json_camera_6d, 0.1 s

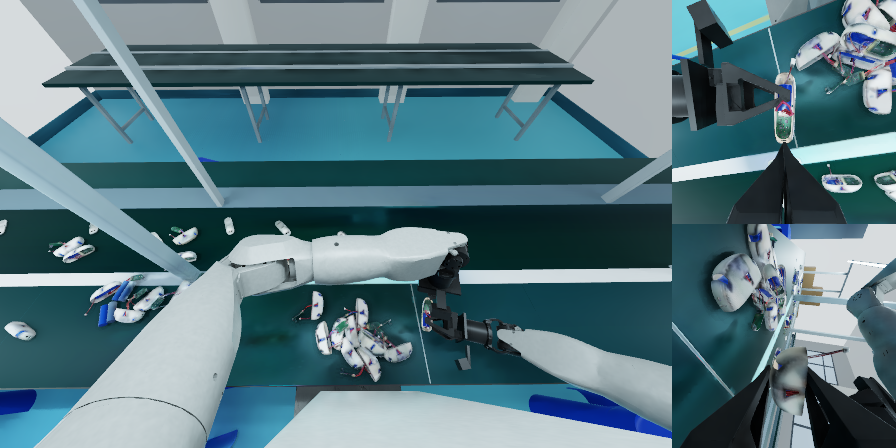R 278 294 642, -95 -9 31, -21 -56 -80, 37. L 281 214 631, 7 73 68, -96 -15 25, 0. Base. Head 0 54. Camera 791, 0 -58 -81
{"right": {"position": [0.278, 0.294, 0.642], "rotation": [-0.242, 0.825, -0.511, -0.210, -0.559, -0.802], "gripper": 0.037}, "left": {"position": [0.281, 0.214, 0.631], "rotation": [-0.286, 0.668, -0.687, -0.956, -0.149, 0.254], "gripper": 0.000}, "base": [0.000, 0.000, 0.000], "head": [0.000, 0.950]}

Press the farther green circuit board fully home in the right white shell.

{"right": {"position": [0.278, 0.296, 0.641], "rotation": [-0.244, 0.824, -0.512, -0.202, -0.559, -0.804], "gripper": 0.000}, "left": {"position": [0.281, 0.212, 0.631], "rotation": [-0.284, 0.670, -0.686, -0.956, -0.147, 0.253], "gripper": 0.000}, "base": [0.000, 0.000, 0.000], "head": [0.000, 0.951]}
